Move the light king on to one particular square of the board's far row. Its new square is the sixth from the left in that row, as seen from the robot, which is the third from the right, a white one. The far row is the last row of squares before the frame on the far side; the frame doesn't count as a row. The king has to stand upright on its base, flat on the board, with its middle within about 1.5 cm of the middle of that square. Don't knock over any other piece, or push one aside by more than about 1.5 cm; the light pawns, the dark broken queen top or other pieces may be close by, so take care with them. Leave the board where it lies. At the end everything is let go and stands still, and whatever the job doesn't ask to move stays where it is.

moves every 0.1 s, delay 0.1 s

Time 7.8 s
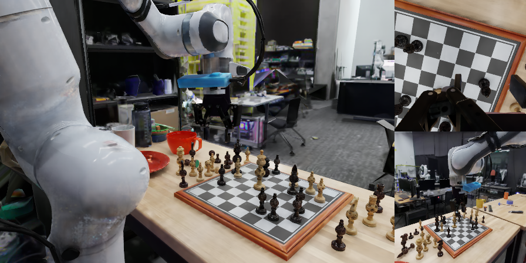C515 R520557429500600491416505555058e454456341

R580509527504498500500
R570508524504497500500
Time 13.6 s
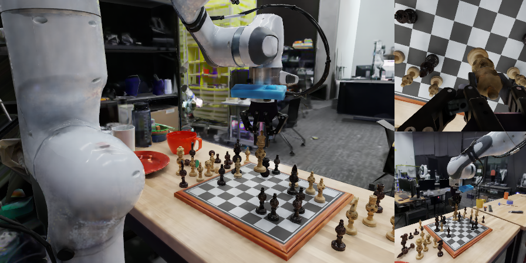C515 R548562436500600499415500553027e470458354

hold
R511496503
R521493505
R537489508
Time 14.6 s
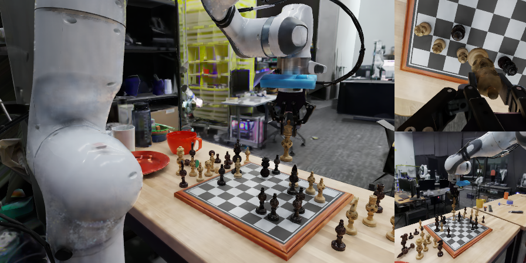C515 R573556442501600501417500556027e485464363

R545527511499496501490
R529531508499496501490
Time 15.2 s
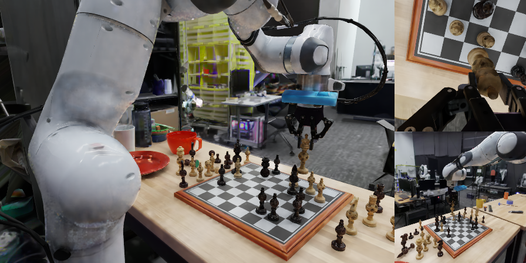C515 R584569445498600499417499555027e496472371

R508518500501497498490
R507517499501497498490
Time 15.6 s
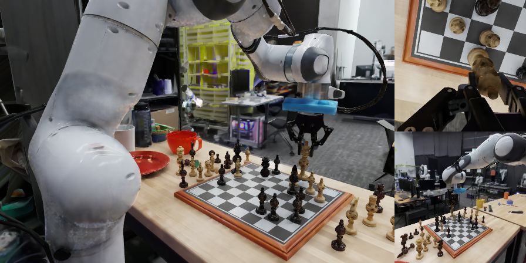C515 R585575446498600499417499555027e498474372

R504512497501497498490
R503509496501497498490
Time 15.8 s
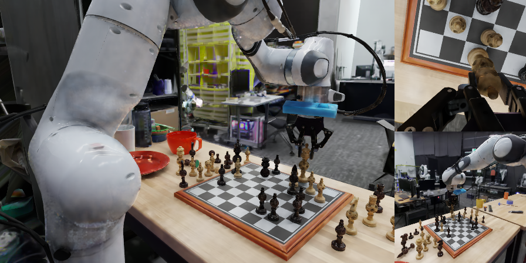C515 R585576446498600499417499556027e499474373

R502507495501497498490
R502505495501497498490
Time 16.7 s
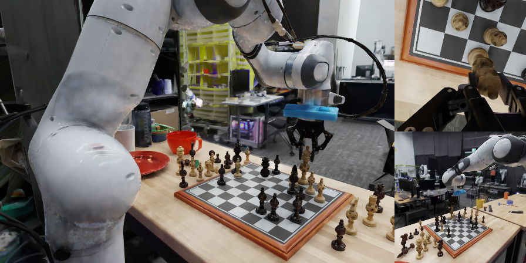C515 R586578446499600500416499554027e499475373

R499503494
R499503495
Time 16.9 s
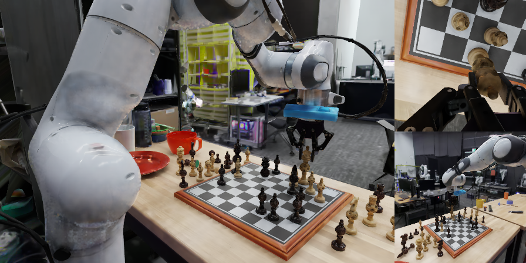C515 R586578446500600500416499554027e499474373

R499502495
R499503495
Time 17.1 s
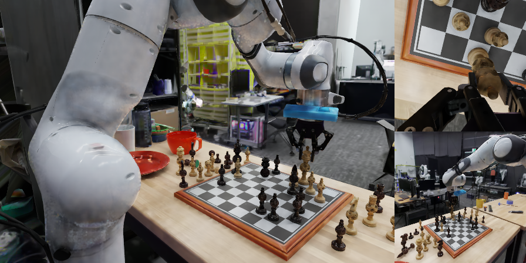C515 R586578446500600501415500553027e498474372

R499503496
R499503496
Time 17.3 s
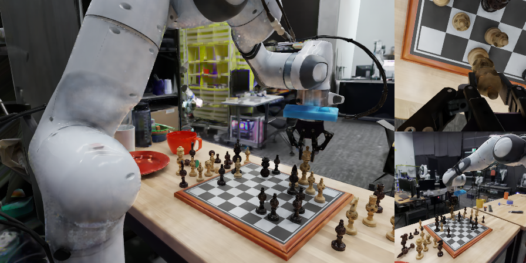C515 R586578446500600501415500553027e498474372

R499503496
R499502496499500501532
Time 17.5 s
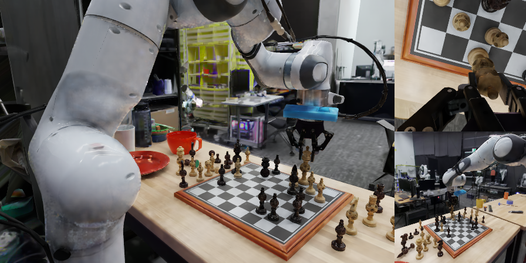C515 R586578446500600501415500553027e498474372

R499502496499500501532
R499502496499500501532
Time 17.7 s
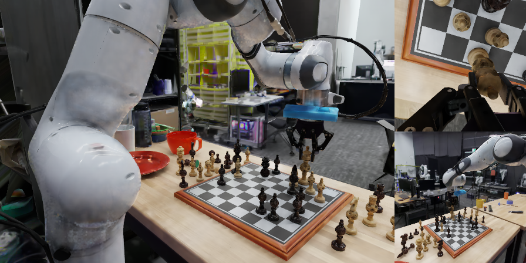C515 R586578445500600500415500553035e498474372

R500498501500500500523
R501484505501500500515
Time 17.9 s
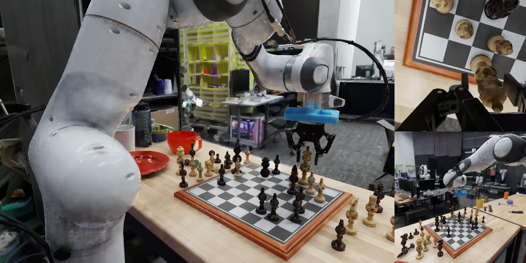C515 R586580443500600499415500553053e498474372

R501473507501500500506
R500455506
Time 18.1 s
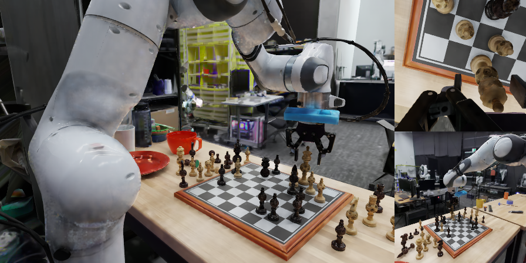C515 R586578444500600499415501553059e498474372

R498441505
R497433504500500501525
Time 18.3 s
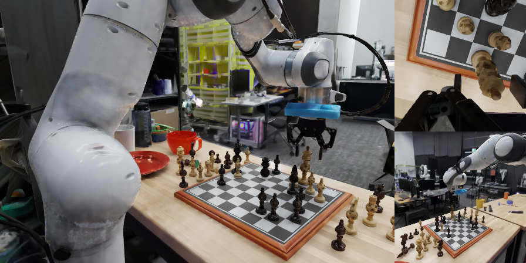C515 R587572444501600500415501553059e497473371

R496432503500500501525
R496451503500500501523
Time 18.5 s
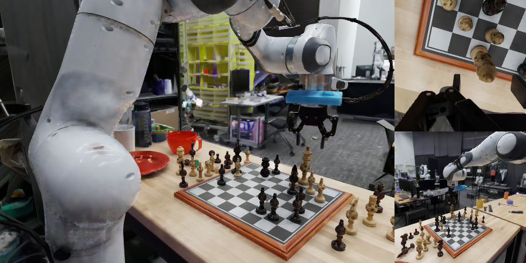C515 R587562444501600500415501553070e495471370

R496471503500500502513
R496488503
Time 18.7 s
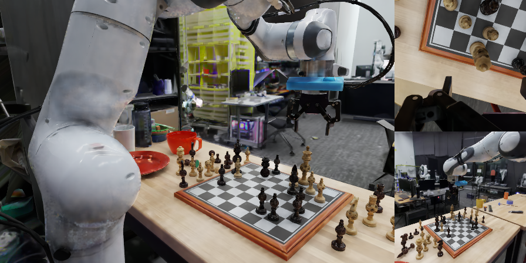C515 R587556444502600500415502553084e494470369

R497496504
R497497504
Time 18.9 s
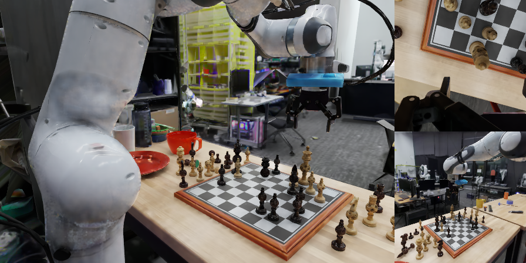C515 R586556444502600500415501553083e494469368

R497497505
R498496505
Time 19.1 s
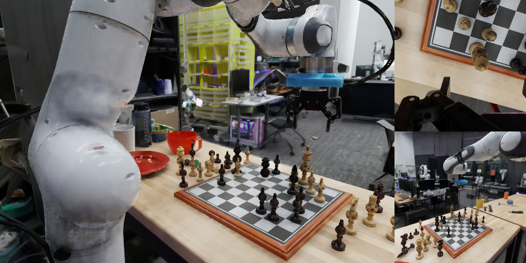C515 R586556444501600499415501553083e494469369

R500497506
R501499505
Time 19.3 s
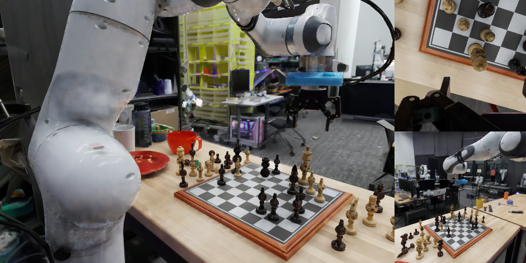C515 R586555444500600499415501553083e494470369

R501500504
R500501502
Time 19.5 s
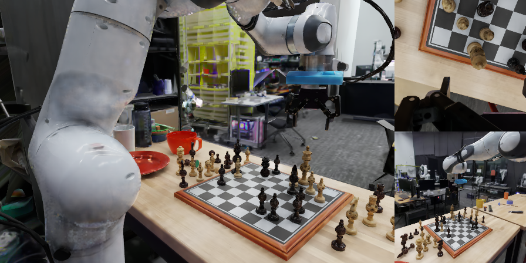C515 R586555445500600499415501553083e494470369

hold
hold
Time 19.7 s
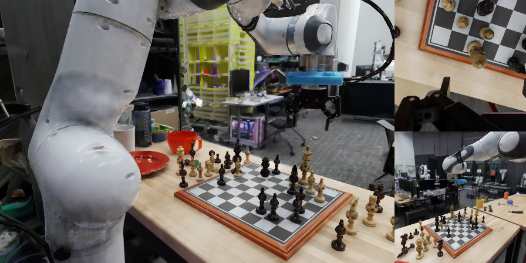C515 R586555445500600499415500553083e495470369

hold
hold
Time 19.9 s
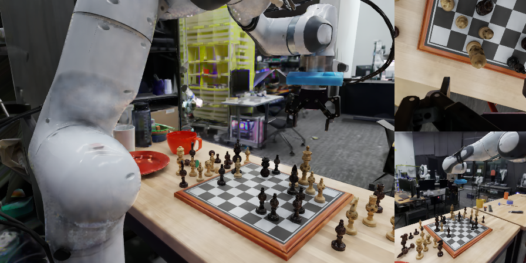C515 R586555445500600500415500553083e495470369

hold
hold
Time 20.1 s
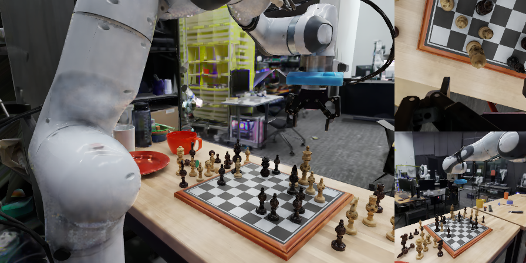C515 R586555445500600500415500553083e495470369

hold
hold
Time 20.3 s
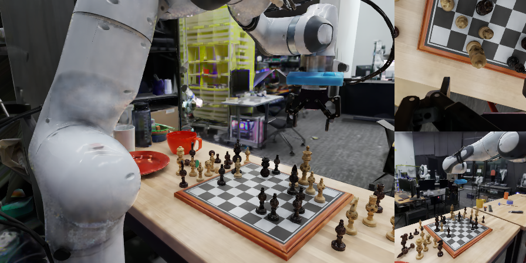C515 R586555445500600500415500553083e495470369

hold
hold
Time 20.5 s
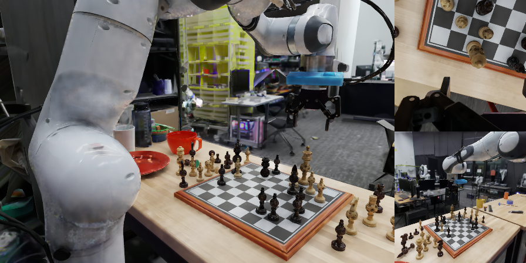C515 R586555445500600500415500553083e495470369

hold
hold
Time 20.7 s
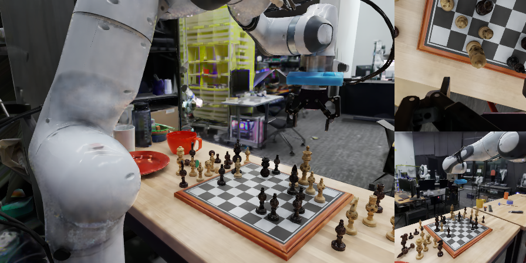C515 R586555445500600500415500553083e495470369

hold
hold
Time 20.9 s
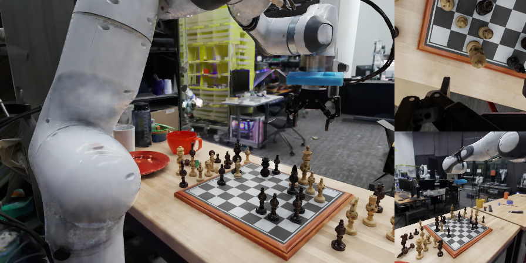C515 R586555445500600500415500553083e495470369

hold
hold
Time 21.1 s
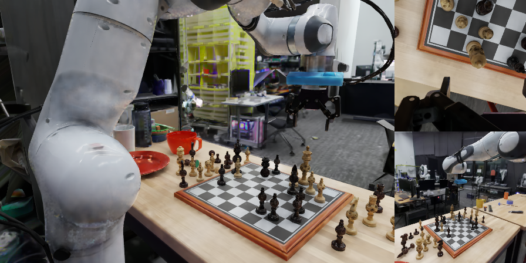C515 R586555445500600500415500553083e495470369

done
